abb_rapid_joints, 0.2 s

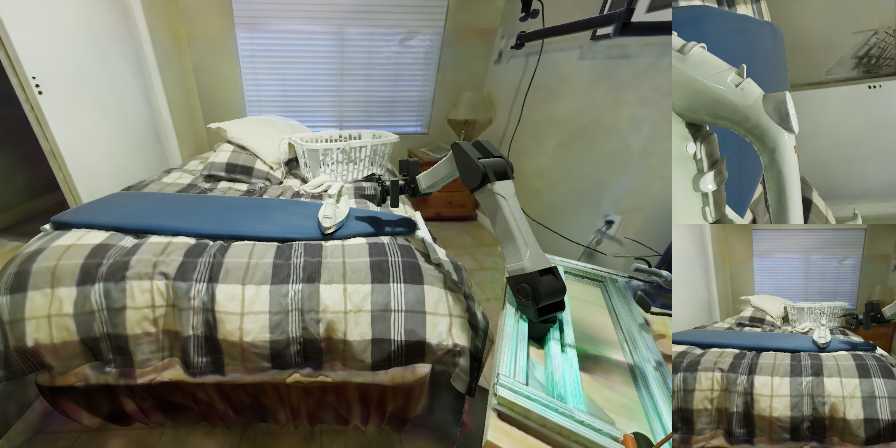R joints -39 136 96 25 -70 -96, 563 -264 243, 85 52 -10, 16 -7 98, 51. Camera 129 558 572, 48 -75 -46, -84 -54 1
MoveAbsJ [-38.5,136.1,96.0,24.6,-69.7,-96.1], vmax, fine, tool0;
g_MoveTo 51.4;

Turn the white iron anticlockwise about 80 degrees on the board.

MoveAbsJ [-40.4,126.9,87.1,29.8,-62.6,-95.1], vmax, fine, tool0;
g_MoveTo 51.2;
